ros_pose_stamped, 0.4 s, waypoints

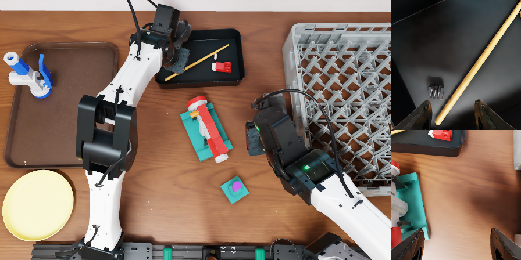R 304 -112 168, 68 10 -73, 15 -99 0, 52. L 533 104 78, 40 -15 -90, -36 -93 0, 34. Camera 29 38 898, 34 1 -94, 1 -100 0
right_pose: {position: {x: 0.3044, y: -0.1119, z: 0.1683}, orientation: {x: -0.927, y: -0.070, z: -0.367, w: 0.026}}
right_gripper: {position: 0.0524}
left_pose: {position: {x: 0.5325, y: 0.1035, z: 0.0783}, orientation: {x: 0.960, y: -0.176, z: 0.215, w: 0.041}}
left_gripper: {position: 0.0341}

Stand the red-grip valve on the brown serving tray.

right_pose: {position: {x: 0.3140, y: -0.1758, z: 0.1922}, orientation: {x: -0.925, y: 0.013, z: -0.380, w: -0.005}}
right_gripper: {position: 0.0526}
left_pose: {position: {x: 0.5114, y: 0.0958, z: 0.1210}, orientation: {x: 0.963, y: -0.147, z: 0.224, w: 0.036}}
left_gripper: {position: 0.0725}
